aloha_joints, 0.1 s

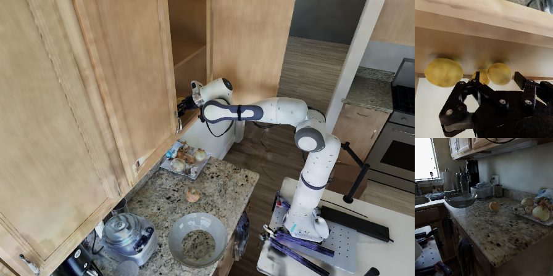R joints -1 -2 1 -103 21 156 -25, 738 22 545, 80 15 -58, -18 98 0, 80. Camera 114 932 1273, 33 -70 -64, -91 -42 0
[-0.012, -0.030, 0.023, -1.805, 0.365, 2.716, -0.428, 0.91]

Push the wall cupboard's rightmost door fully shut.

[-0.040, -0.254, 0.030, -1.983, 0.311, 2.628, -0.371, 0.91]
